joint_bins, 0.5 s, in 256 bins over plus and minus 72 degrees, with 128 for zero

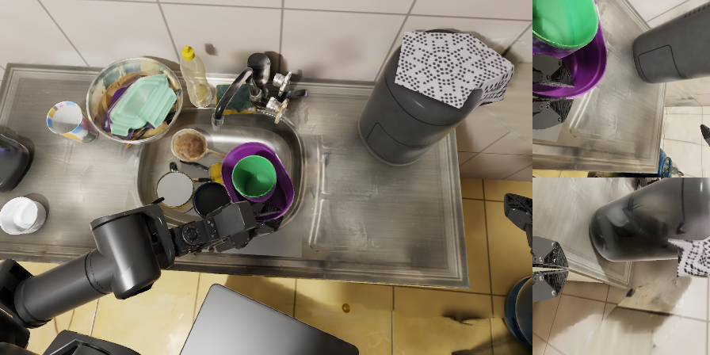R joints -21 -45 6 -96 -26 43 41, 594 -311 153, 65 51 -56, 61 -79 0, 0. L joints 19 53 0 -149 41 54 -4, 367 134 131, 58 -53 -62, -73 -67 -10, 8. Camera 198 87 969, 27 12 -96, 40 -92 0

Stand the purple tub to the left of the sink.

128 128 128 128 128 128 128 0 187 109 187 132 114 101 98 0
